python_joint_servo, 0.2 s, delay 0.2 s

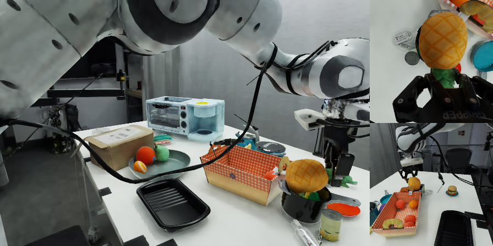R joints -10 48 -6 -70 5 117 37, 732 -175 115, -1 1 -100, 79 61 0, 48. Camera 91 -381 421, 59 77 -25, 79 -61 -2
arm.servo_j([-0.173, 0.833, -0.096, -1.221, 0.085, 2.046, 0.646])
arm.gripper.move(0.048)

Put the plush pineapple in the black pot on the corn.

arm.servo_j([-0.181, 0.836, -0.089, -1.215, 0.081, 2.045, 0.649])
arm.gripper.move(0.008)
